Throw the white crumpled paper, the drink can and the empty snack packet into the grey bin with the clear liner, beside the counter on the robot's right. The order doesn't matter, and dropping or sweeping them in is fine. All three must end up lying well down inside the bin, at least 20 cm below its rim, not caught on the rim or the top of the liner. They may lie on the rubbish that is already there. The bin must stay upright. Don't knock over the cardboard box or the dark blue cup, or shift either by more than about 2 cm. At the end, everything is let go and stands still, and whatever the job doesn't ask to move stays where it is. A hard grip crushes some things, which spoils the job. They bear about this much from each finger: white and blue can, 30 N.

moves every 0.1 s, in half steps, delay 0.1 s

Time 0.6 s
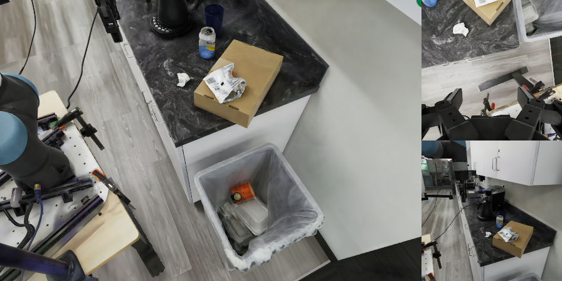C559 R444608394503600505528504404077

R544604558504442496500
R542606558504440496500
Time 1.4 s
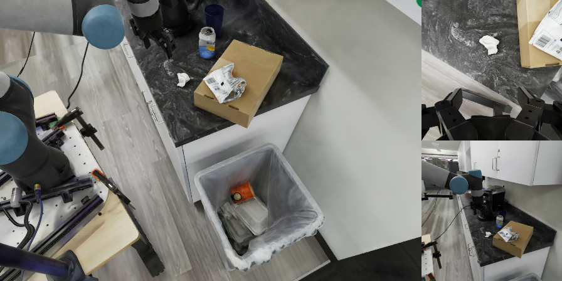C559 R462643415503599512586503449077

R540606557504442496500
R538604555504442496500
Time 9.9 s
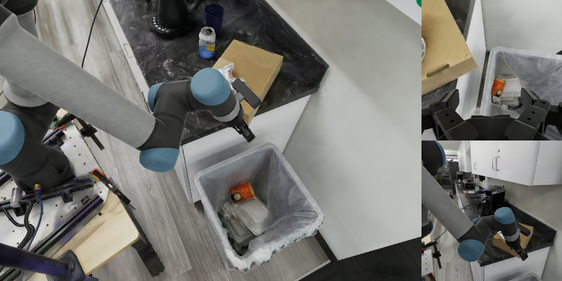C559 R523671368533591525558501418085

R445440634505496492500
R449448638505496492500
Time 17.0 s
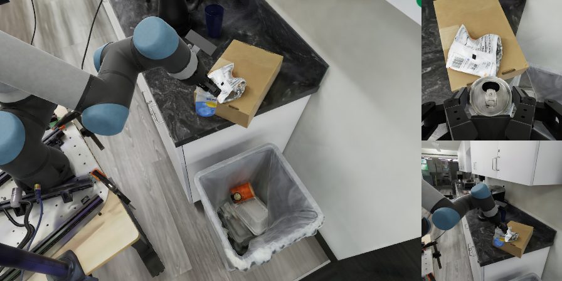C559 R501649382536587535570500429062

R577566394
R584572402496498504500
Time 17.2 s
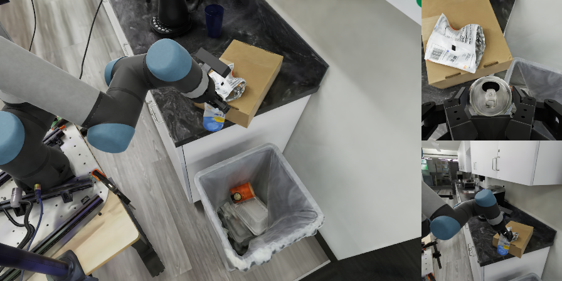C559 R508654372535587534571500429062

R588576407498498504500
R592578409498496504500
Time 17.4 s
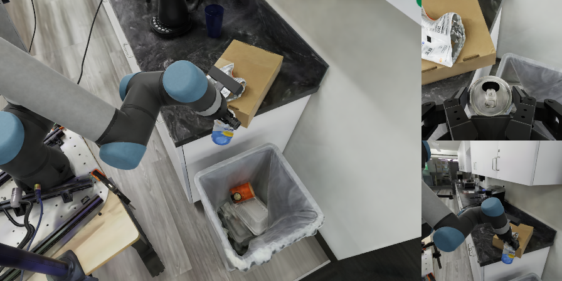C559 R515660363534588534571500430062

R592580409498498504500
R589580411
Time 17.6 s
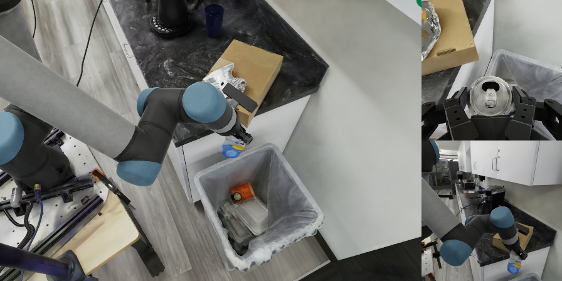C559 R523667355532589533572500430062

R589580411496498504500
R585576417
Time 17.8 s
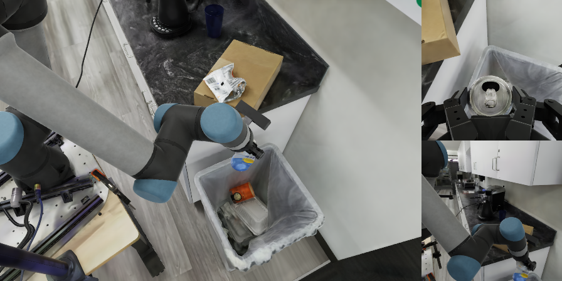C559 R531674347531589533572500431062

R581572420
R561556441498498502500
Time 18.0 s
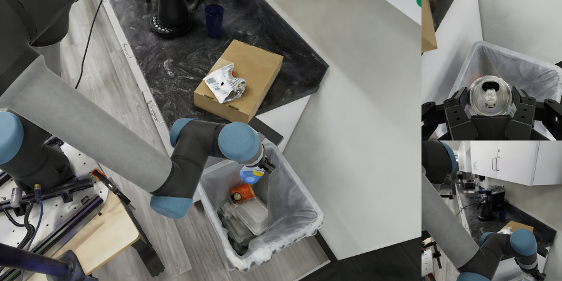C559 R538680339530590532573500431062

R546544454
R524522478498500502523
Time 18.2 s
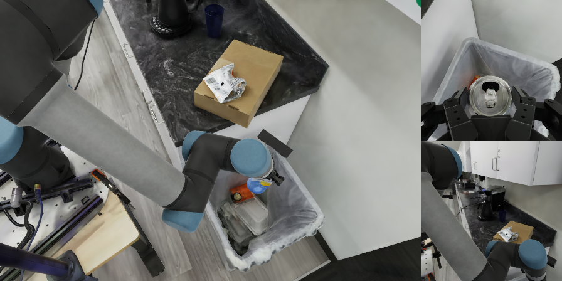C559 R544685334530590532573500432062

R511512489500500500523
R502504498500500500522
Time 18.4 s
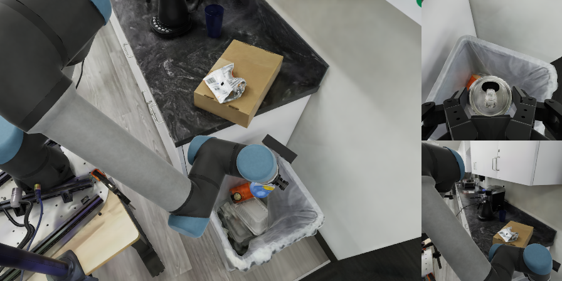C559 R546687332529590531573500432068

R502504500500500500511
R502504500
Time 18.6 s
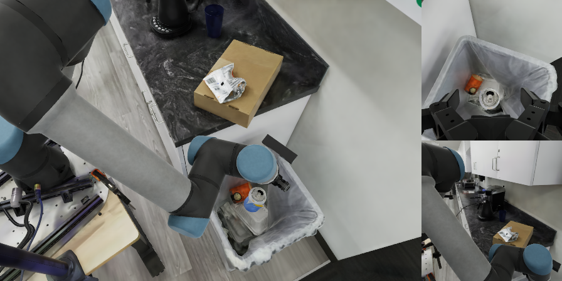C559 R546687332530590531573500432085

hold
hold
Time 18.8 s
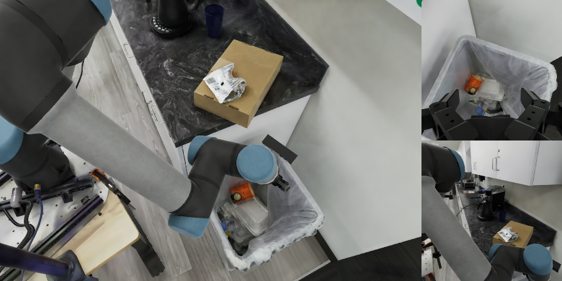C559 R546687332530590531573500431085

hold
hold
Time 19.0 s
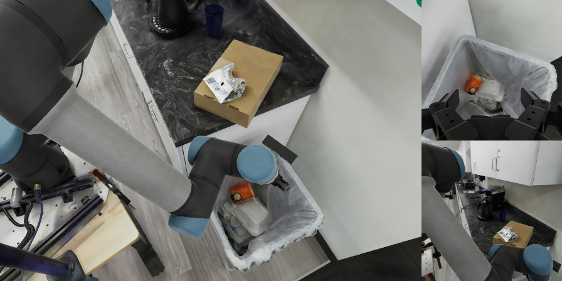C559 R546687332529590531573500431085

hold
hold
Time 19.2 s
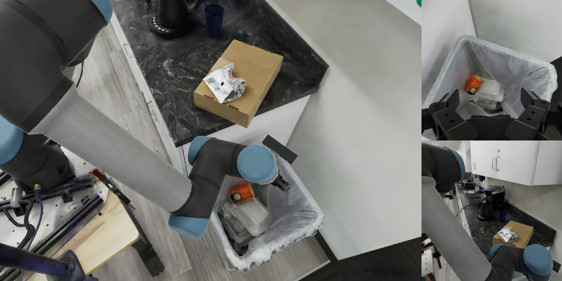C559 R546687332529590531573500431085

hold
R496490524506492504470
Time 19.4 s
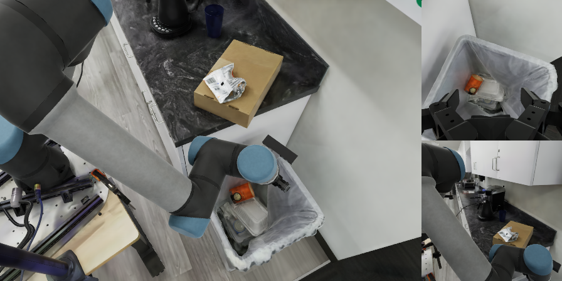C559 R546687332529590531573500431085

R490478545511484509470
R485458581521470518471
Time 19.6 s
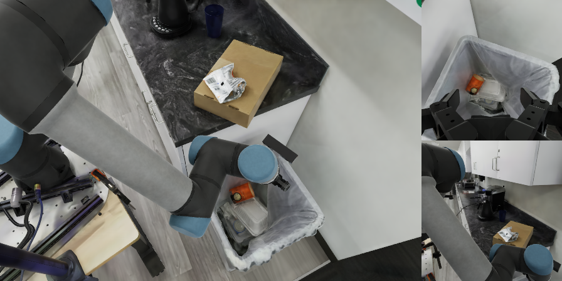C559 R545687334527590533574502433077

R482446601524464522485
R481436617528458524500
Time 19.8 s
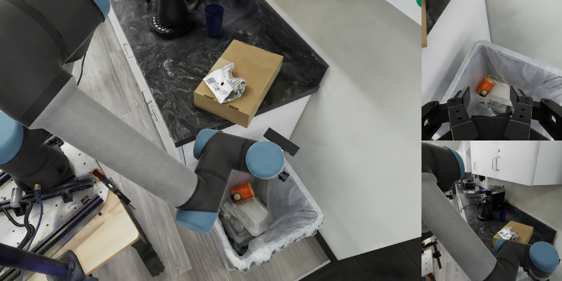C559 R544684341518589542580512441056

R480434621530458523500
R480432621530456523500
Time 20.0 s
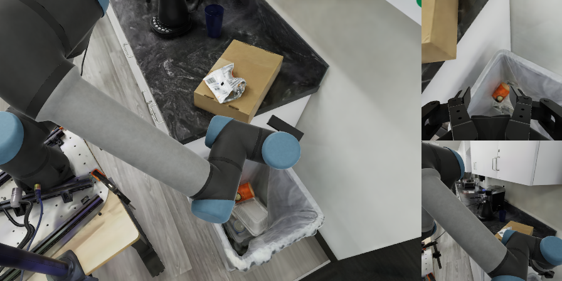C559 R542678352505586551585523453055

R478434623530456524500
R478436621530456524500
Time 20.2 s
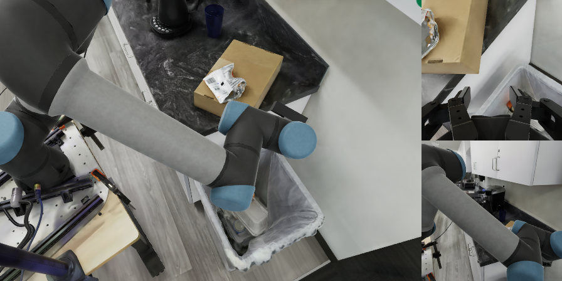C559 R540672363491580559589533468055

R478438621532458525500
R479442617530458524500
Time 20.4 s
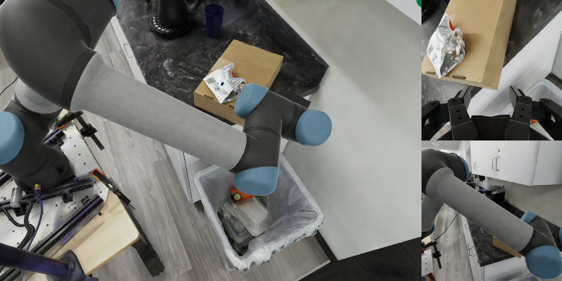C559 R538666374476573564589543484055

R477444615528458524500
R483454591522466520500
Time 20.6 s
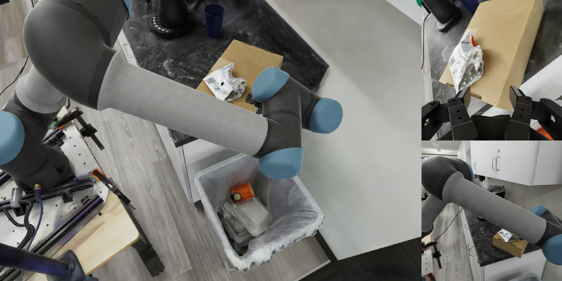C559 R536661384462564566586551500055

R486464571519476516500
R493482534509488507500
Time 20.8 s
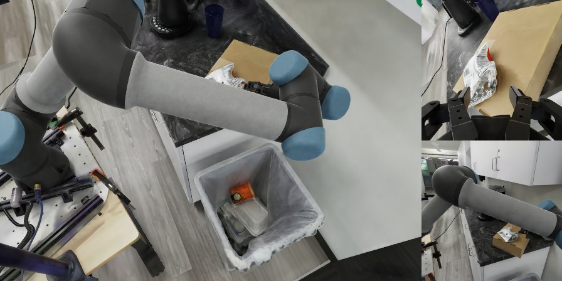C559 R534657393451557566582556513055

R497492516504494502500
hold
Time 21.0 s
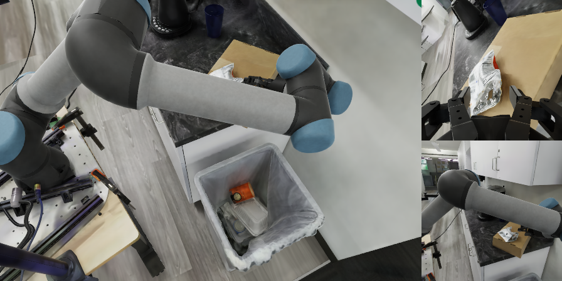C559 R534655396448554566580557517055

hold
hold
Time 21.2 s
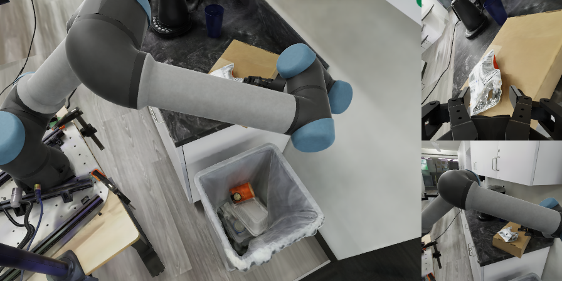C559 R534655396447554566580557518055

hold
R491510513
R480522526
R466534543
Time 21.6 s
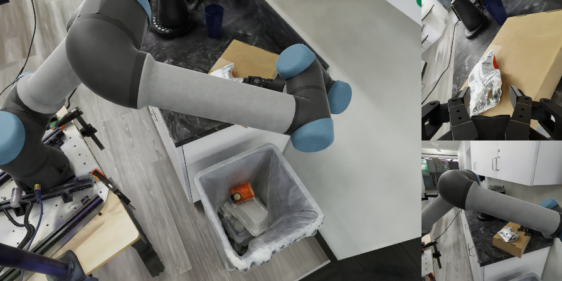C559 R533657397447554566580557518055

R460538551
R464530547
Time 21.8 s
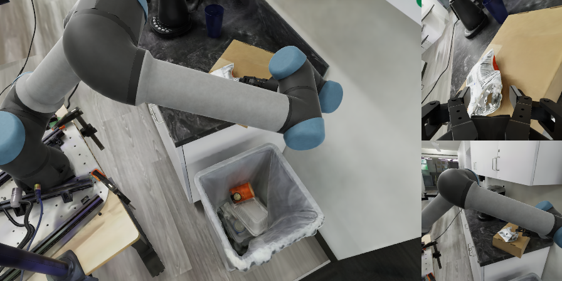C559 R530660401447554566580557518055

R471522536
R480512526
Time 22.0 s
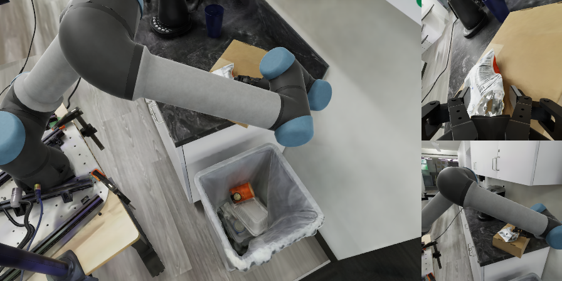C559 R527664405447554566580557518055

R482512523
R489504515502500498484
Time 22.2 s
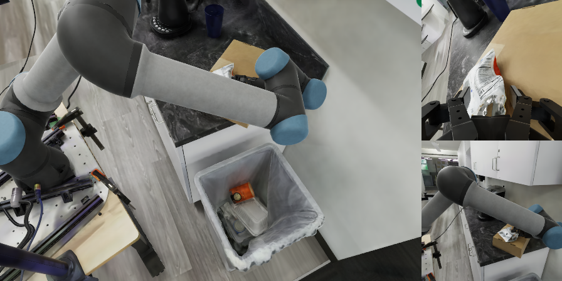C559 R525666407447554566580557518055

R491500509502500498484
R496494504502500498473
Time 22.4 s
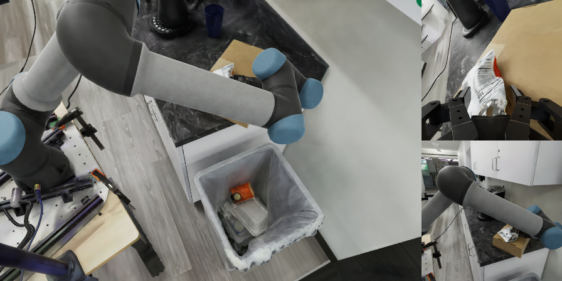C559 R524667409447554566580557518047

R498494502500500500487
R500490500500500500462
